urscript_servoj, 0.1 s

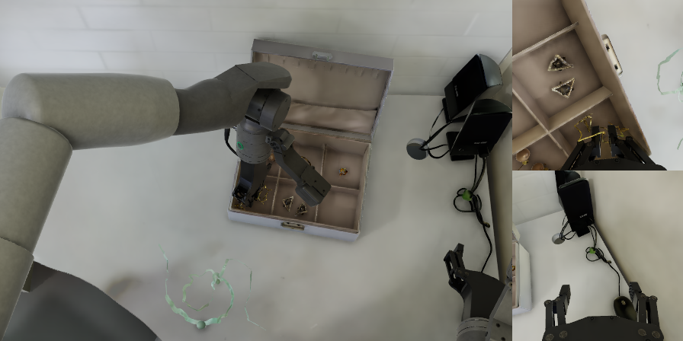R joints -8 20 -2 -124 29 60 -12, 467 -223 213, 80 11 -59, 14 -99 0, 72. L joints -83 18 127 -58 -46 24 -62, 418 140 35, -29 -12 -95, -96 4 28, 11. Camera 156 -27 1119, 27 16 -95, 51 -86 0
servoj([-0.1432, 0.3438, -0.0386, -2.1729, 0.5107, 1.0481, -0.2082]) # right
rq_move(0) # right
servoj([-1.4408, 0.3213, 2.2167, -1.0084, -0.8075, 0.4187, -1.0810]) # left
rq_move(217) # left

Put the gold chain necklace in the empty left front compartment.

servoj([-1.4455, 0.3211, 2.2184, -1.0067, -0.8066, 0.4146, -1.0906]) # left
rq_move(212) # left
